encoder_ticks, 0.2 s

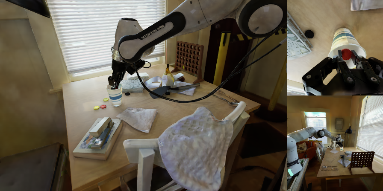R joints 28 64 -11 -54 13 138 -5, 810 330 102, 32 13 -94, -38 92 0, 29. Camera 167 734 441, 64 -61 -47, -71 -70 -6
2370,2781,1918,1438,2199,3614,1996,29

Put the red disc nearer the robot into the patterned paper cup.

2370,2794,1918,1445,2202,3627,2002,0
